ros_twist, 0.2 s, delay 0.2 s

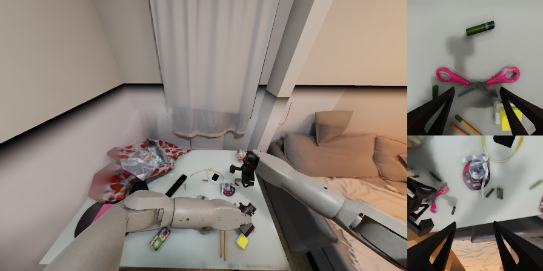R 575 -198 164, 0 -1 -100, 97 -24 0, 72. L 396 -152 21, 13 -17 -98, -80 -60 -1, 85. Base. Camera 154 59 843, 79 0 -61, 1 -100 0

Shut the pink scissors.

right_twist: {linear: {x: 0.000, y: 0.000, z: 0.000}, angular: {x: 0.00, y: 0.00, z: 0.00}}
right_gripper: {position: 0.074}
left_twist: {linear: {x: -0.002, y: 0.002, z: -0.006}, angular: {x: 0.00, y: 0.00, z: -0.01}}
left_gripper: {position: 0.079}
cmd_vel: {linear: {x: 0.000, y: 0.000}, angular: {z: 0.00}}
